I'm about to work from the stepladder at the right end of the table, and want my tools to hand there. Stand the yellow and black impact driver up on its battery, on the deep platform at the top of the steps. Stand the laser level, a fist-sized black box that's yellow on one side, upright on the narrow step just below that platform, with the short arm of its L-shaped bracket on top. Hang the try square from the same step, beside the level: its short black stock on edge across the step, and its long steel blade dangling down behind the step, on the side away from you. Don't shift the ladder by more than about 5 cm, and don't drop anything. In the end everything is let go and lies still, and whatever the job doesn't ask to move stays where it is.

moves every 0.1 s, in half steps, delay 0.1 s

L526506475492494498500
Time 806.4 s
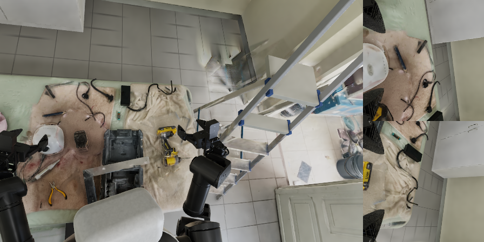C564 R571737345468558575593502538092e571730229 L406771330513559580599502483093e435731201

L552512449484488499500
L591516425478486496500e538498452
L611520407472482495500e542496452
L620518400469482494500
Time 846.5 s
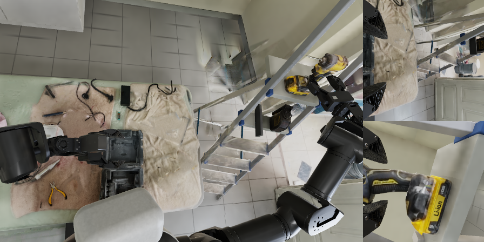C564 R682648372497529596404525490071e630650247 L504707298577562515509513401076e382666250

R505526497493502500500
R505524497
R505522497
R503516498
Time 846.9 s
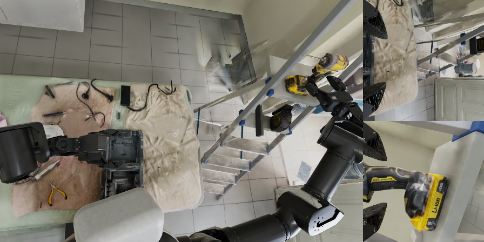C564 R682650372498531595404525490073e630650245 L504707298577562515509513401076e382666250

R503498462
R502480426
R507460383
R502452362
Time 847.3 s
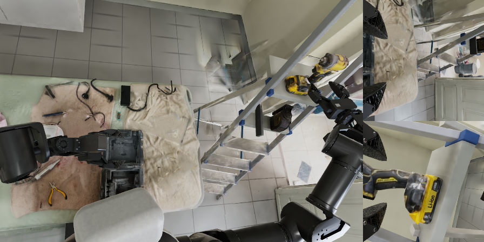C564 R683648358498533594404524490073e633650234 L504707298577562515509513401076e382666250

R501450378
R499458406
R494478456e501514473
R498488487e501512497
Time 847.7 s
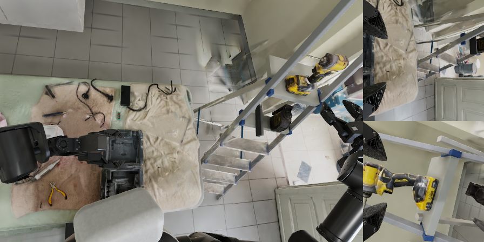C564 R684640338499533594404525490073e635651219 L504707298577562515509513401076e382666250

R493494505
R495498503
hold
hold
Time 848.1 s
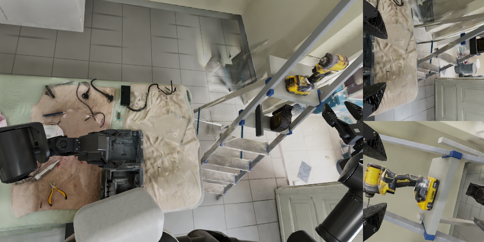C564 R683640339498532595404525490073e635652218 L504707298577562515509513401076e382666250

hold
hold
hold
hold
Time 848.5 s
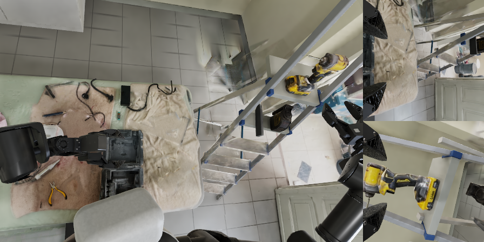C564 R683640339498532595404525490073e635652218 L504707298577562515509513401076e382666250

hold
hold
hold
hold
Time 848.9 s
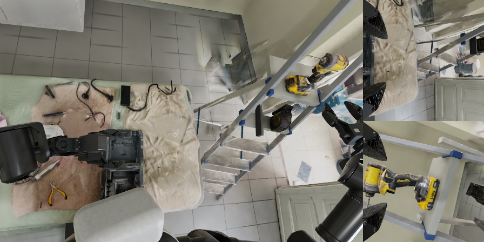C564 R683640339498532595404525490073e635652218 L504707298577562515509513401076e382666250

hold
hold
hold
hold
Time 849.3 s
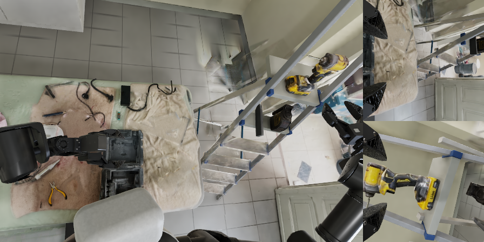C564 R683640339498532595404525490073e635652218 L504707298577562515509513401076e382666250

done
